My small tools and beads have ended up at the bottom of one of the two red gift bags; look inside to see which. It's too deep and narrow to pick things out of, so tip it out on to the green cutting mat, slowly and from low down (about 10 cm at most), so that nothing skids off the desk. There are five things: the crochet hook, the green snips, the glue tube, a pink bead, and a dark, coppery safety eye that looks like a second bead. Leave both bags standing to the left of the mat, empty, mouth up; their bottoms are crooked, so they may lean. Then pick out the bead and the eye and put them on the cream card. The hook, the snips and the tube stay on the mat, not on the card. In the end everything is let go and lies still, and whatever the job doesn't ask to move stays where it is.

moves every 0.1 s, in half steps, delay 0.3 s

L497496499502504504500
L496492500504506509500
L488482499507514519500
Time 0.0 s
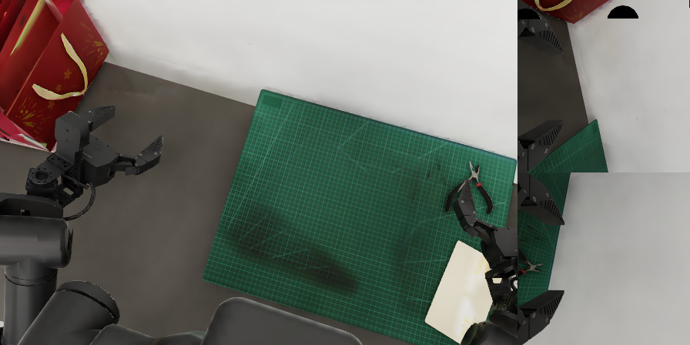C577 R613722306501529596600503498108e563709171 L443722331543558569585500447108e405705209

L488474497509520527500
L481472498510522531500
L485472496510524531500
L481474498510524531500
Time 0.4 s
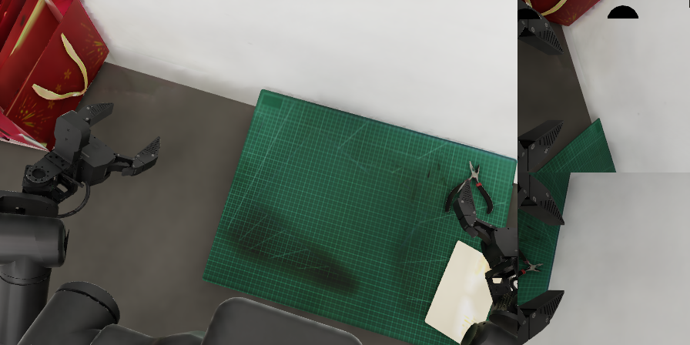C577 R613722306501529596600503498108e563709171 L442719330543560568580510441108e400702209

L481474498512524530500
L479476497510524531500
L479480497508524531500e452444507
L478478500510524531500
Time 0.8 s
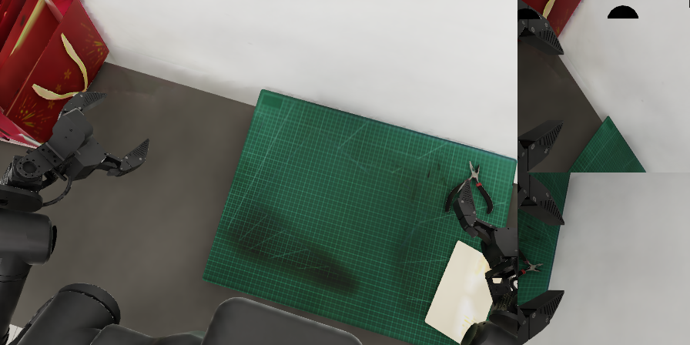C577 R613722306501529596600503498108e563709171 L438713330541563566565531430108e388693212

L478480500510526531500
L476482501509526529500
L476482501509524529500
L474482501508524530500
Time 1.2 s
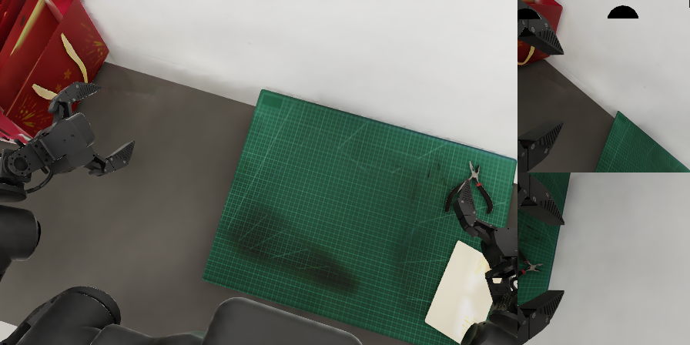C577 R613722306501529596600503498108e563709171 L435708330538567564542549424108e380683213

L474482501508526530500
L473482504509528529500
L473484504509528527500
L471484505507526528500
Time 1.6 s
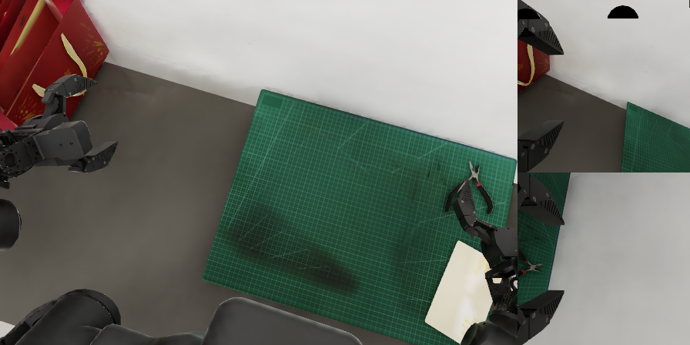C577 R613722306501529596600503498108e563709171 L430704330536571561516560422108e375675215

L471484505507526528500
L471486505509528527500
L470486506509528527500
L470488506506528526500
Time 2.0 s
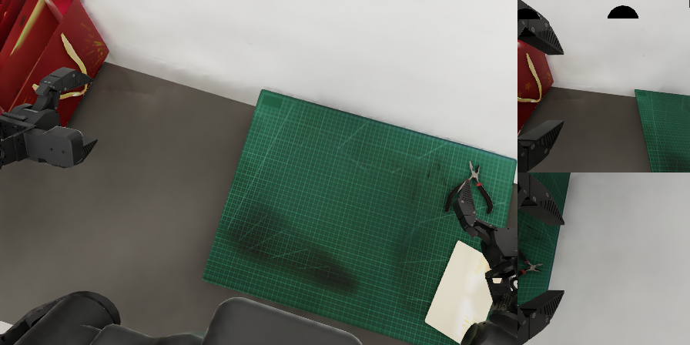C577 R613722306501529596600503498108e563709171 L426701330534574558487565425108e372670217

L470488508506528526500
L468488507508528525500
L468488507508528525500
L466492508506528526500
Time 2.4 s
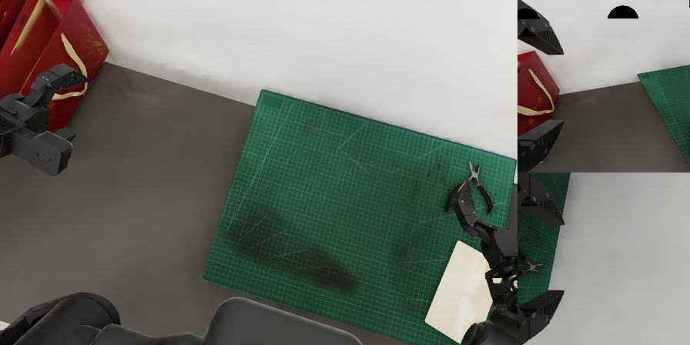C577 R613722306501529596600503498108e563709171 L420698331531577555459563434108e370665222

L469492508506530526500
L469492508505530524500
L467492509505530524500
L465494510505530524500
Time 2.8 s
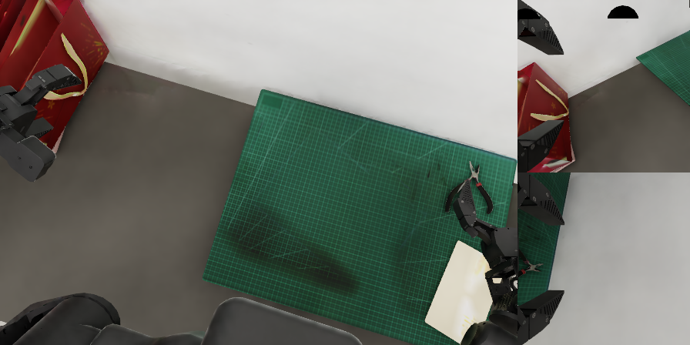C577 R613722306501529596600503498108e563709171 L414696332529580553435557449108e368661227

L465494510505530524500
L467496509504530522500
L467496509504530522500
L466496512504532522500
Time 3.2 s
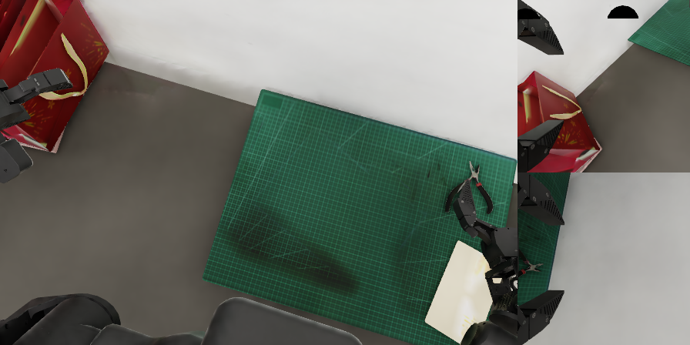C577 R613722306501529596600503498108e563709171 L408695333526583549416545468108e367657235

L466496512505532520500
L466496512505532520500
L466498512503532521500
L469498513503532521500
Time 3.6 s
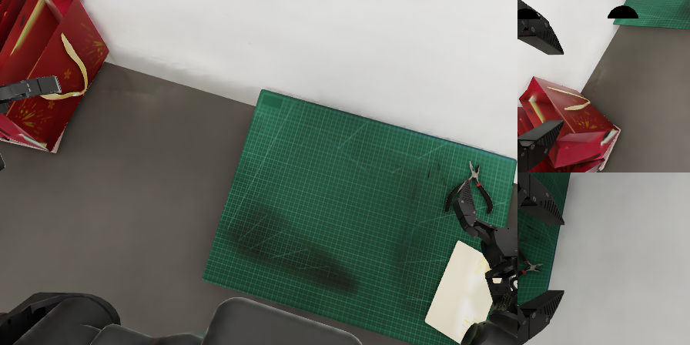C577 R613722306501529596600503498108e563709171 L401695335523586546405530491108e367653243

L469498510502528517500
L479498508501518511500
L486496507503516510500
L486500502503516510500
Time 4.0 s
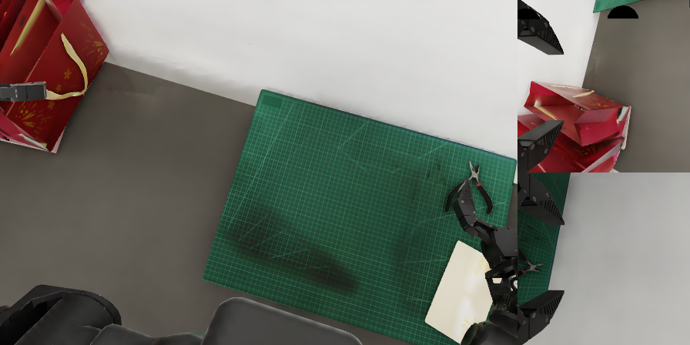C577 R613722306501529596600503498108e563709171 L394696337520588543402515514108e368649250

L489500501500514509500
L489502501500512509500
L490502503500512509500
L492502502501512506500
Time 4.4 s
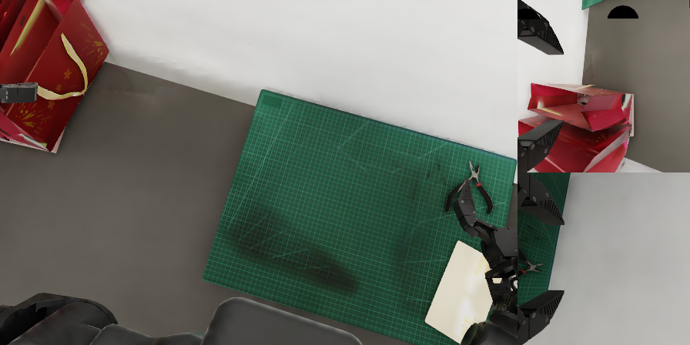C577 R613722306501529596600503498108e563709171 L390695338519589542404509526108e368644250

L492502502501512506500
L496500500500508504500
hold
hold
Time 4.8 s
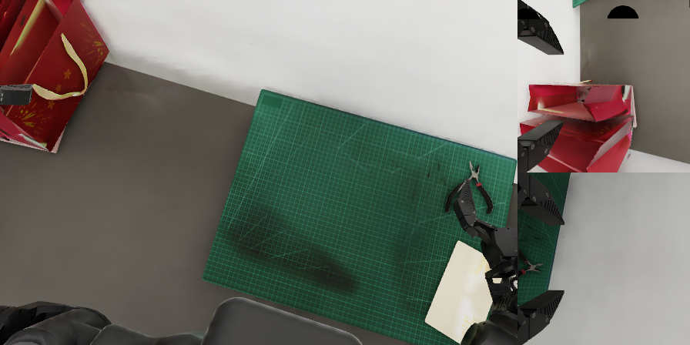C577 R613722306501529596600503498108e563709171 L388696339518590541406503535108e368642250

hold
hold
L503506505500500500487
L508512512499500498487
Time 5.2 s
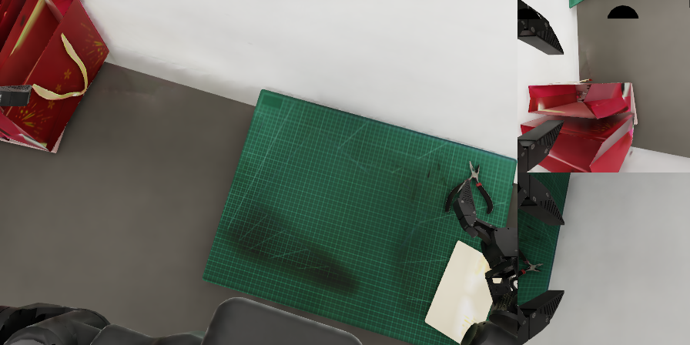C577 R613722306501529596600503498108e563709171 L388696339518590540407502536108e368641250

L513522523497500499461
L517530527496500497466
L518534529496500497460
L516536528496498497466
